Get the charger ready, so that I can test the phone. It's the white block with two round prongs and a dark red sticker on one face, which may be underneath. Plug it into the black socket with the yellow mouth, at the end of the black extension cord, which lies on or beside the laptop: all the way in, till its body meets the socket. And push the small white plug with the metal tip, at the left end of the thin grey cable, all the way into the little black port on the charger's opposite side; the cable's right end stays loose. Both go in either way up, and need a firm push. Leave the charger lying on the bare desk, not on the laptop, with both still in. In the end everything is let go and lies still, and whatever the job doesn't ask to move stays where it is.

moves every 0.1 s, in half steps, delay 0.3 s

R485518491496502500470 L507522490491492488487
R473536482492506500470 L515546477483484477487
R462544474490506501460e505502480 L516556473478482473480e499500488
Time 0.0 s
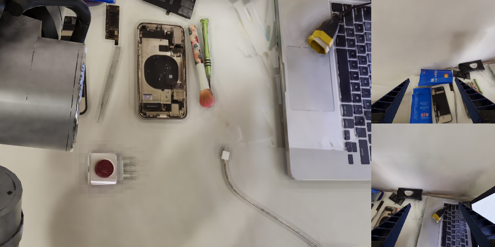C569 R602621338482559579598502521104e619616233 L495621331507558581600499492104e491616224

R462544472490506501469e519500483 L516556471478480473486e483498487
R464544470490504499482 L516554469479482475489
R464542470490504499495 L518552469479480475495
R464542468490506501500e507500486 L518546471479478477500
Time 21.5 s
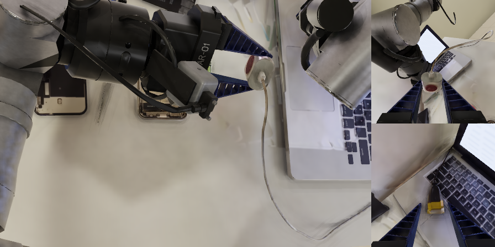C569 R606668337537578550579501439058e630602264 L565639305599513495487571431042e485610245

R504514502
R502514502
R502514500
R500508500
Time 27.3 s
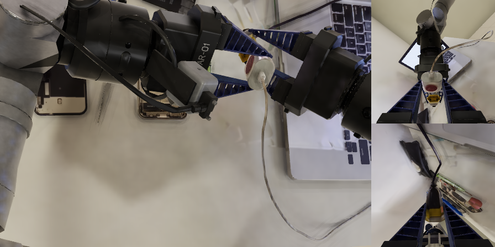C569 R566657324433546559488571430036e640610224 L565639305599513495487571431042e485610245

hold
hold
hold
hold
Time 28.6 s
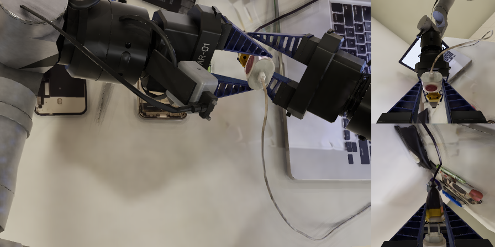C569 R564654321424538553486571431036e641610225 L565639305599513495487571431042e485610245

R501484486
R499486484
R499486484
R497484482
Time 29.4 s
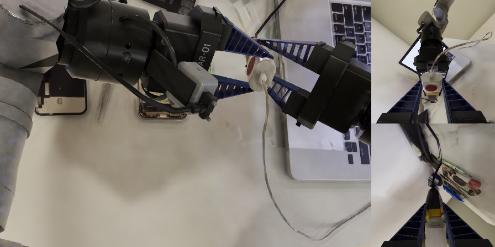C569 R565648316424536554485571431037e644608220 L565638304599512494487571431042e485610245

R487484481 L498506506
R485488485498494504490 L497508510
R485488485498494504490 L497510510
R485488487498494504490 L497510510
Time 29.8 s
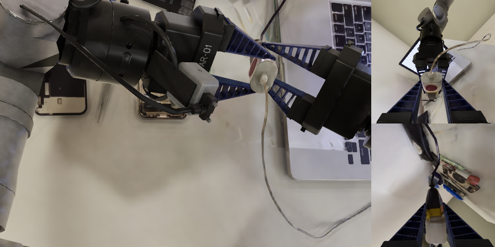C569 R565646314424536555485571432037e645607218 L566638304599511493487571431042e485610245

R483488487498494504490 L497510510
R483490487498496504490 L497510510
R483490487498496504490 L497510510
R483488487498496504490 L497510510
R485494491498496504490 L497510510
R486500497498494504490 L497510510
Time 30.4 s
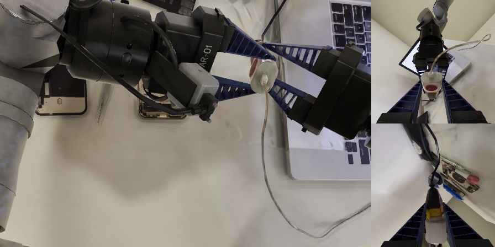C569 R565646314424536554485571431037e645607218 L566638304599511492487571431042e485610245

R486498495498494504490 L497510510
R488498497 L496506508
R490500499 L498504506
R492500500 L498502506
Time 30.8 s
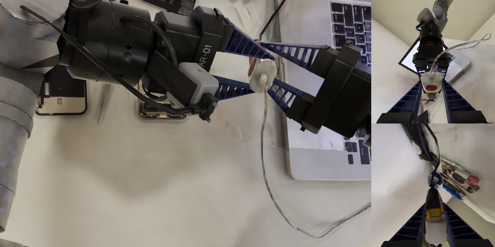C569 R565647314424536553485571431037e645607219 L565638304599512493487571431042e485610245

R494502502 L500502504
R496504504
R498506506
R500502504 L502496500
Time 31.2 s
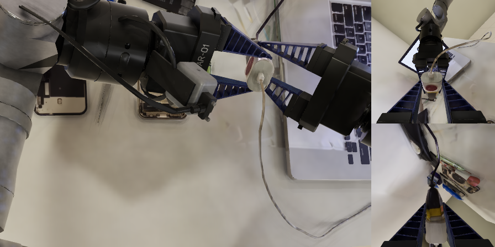C569 R564648315423536552485570431037e644608220 L565639305599513494487571431042e485610245

L502496498
L504496498
L502496498
L502496498
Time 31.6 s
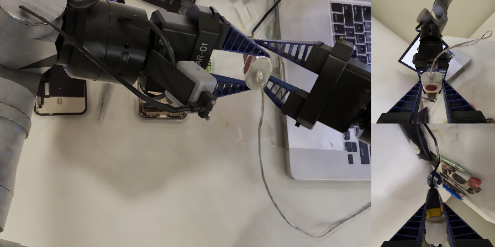C569 R564649316422535552486570430037e644608221 L565640305599514495487571431042e485610245

L502496500
L502496500
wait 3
R502496494
R499488488
R499486482
R495484478 L498506502
R491482474 L496508504
R486478473 L494512508
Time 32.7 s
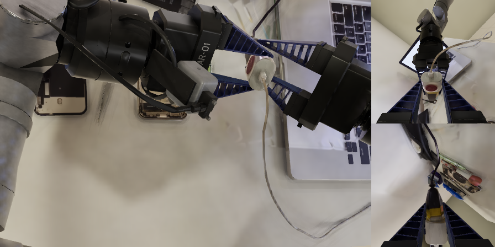C569 R564647315423536553485571431037e644608220 L565638304599512493487571431042e485610245

R483484475 L493516510500496506490
R481488479498496504490 L491520515500494506490
R479488481498494504490 L489520515500494506490
R479488481498494506490 L489520515500494506490
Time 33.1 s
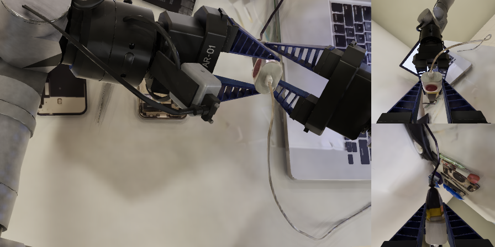C569 R566645314425537555485571431037e646607217 L566637303599510491487571431042e486610245

R479488481498494506490 L489520517500494506490
R479490481496494506490 L489520517498494508490
R479490483496494506490 L489520517498492508490
R479490483496494504490 L489520517500492508490
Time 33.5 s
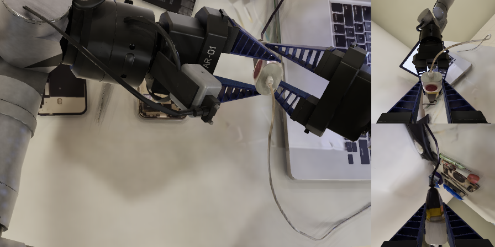C569 R566645313425536555485572432037e646606217 L567637303599510491487572432042e486610245

R479490483498494504490 L489520517500492506490
R479488483498494504490 L487520517500494506490
R479488483498494506490 L489520517500494506490
R479488483498494506490 L489520517500494506490
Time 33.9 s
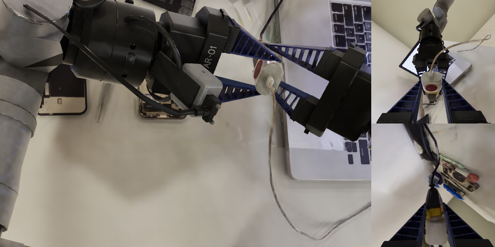C569 R566645313425537555485571432037e646607217 L567637303599510491486572431042e486610245

R481490483496494506490 L489520517500492506490
R481490483496494504490 L489520517498492506490
R481490483498494504490 L489520517498492506490
R481488483498494504490 L489520519500492506490
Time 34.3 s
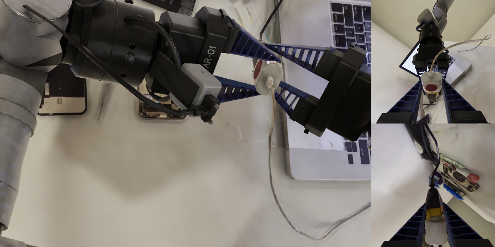C569 R566645313425536555485572432037e646607217 L567636303599510491486572432042e486610245

R481488483498494506490 L489520519500492506490
R481488483498494504490 L489520519500492508490
R481488483496494506490 L489520519500492508490
R479488483498494504490 L487520519500494506490
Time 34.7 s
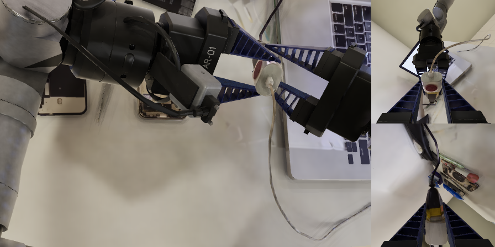C569 R566645313425536555485572432037e646606217 L567637302599510491487572432042e486610245

R479490483498494504490 L487520519498494506490
R479490483498494504490 L487520519498492506490
R481490483498494506490 L489520517500492508490
R481490483498494506490 L489520517500492508490
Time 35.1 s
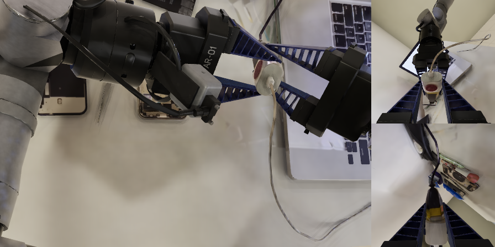C569 R566645313425537555485571431037e646606217 L567636303599510490486572432042e486610245

R481490483498494504490 L487520517500492506490
R481490483496494504490 L487520517500492506490
R481490483496494504490 L489520519498492506490
R481488483498494504490 L489520519498492506490
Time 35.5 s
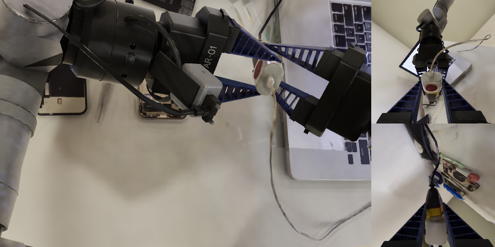C569 R565645313424536555485571432037e646606217 L567636303599510491486572432042e486610245

R481488483498494504490 L489520519500494506490
R481488483498494504490 L489520519500494506490
R481488483498494504490 L487520519500492506490
R481490483498494504490 L487520517500492508490
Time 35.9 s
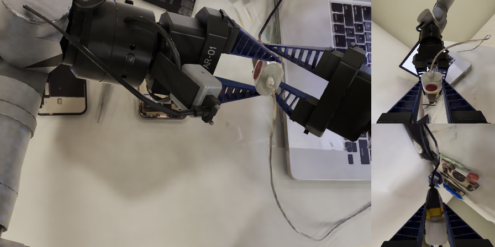C569 R565645313425537554485571431037e646606217 L567637303599510491486572432042e486610245

R481490483498494504490 L489520517500492508490
R481490483498494504490 L489520517500492506490
R481490483498494504490 L487522517498492506490
R481490483498494504490 L487520519498492506490
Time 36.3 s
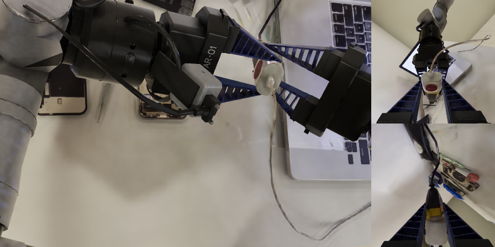C569 R565645313425537555485571431037e646606217 L567636303599510491486572432042e486610245

R482498493498494504490 L489520519498494506490
R484508501498494504490 L489520517500494506490
R486512505498496504490 L489518515500494506490
R490512505 L491514511500494506490
R494506500 L492510506500496504520
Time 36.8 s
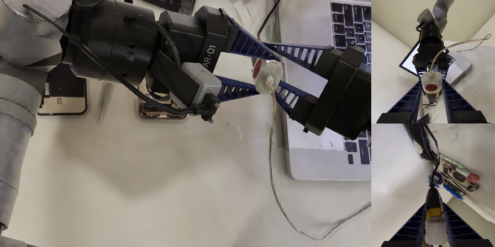C569 R565646314424536554485571431037e646607218 L566637303599511491486571431042e486610245

R498502498 L494506504500498502520e488496503
L496506504498498502517e490496505
L494512500
L496506500
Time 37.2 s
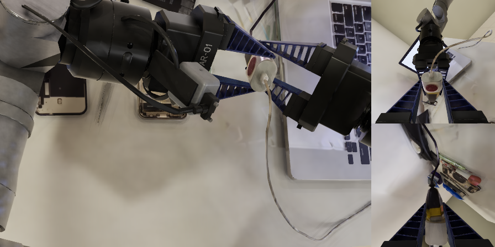C569 R564648315423536553485570431037e644608220 L566638305599512494487572432052e485610245

hold
hold
L470498502500500500507
L440492503500500500507
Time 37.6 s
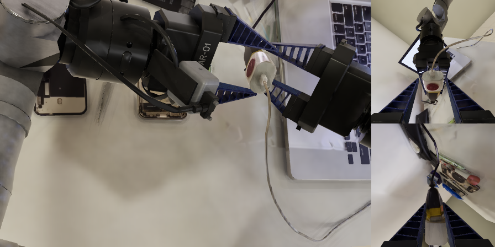C569 R564648315423536552485570430037e644608220 L565639305599513494486571431061e483609245

L430492508
R504502502503494490490 L432488502
R508504502507490480490 L432486500
R508504500507488478490 L434486500
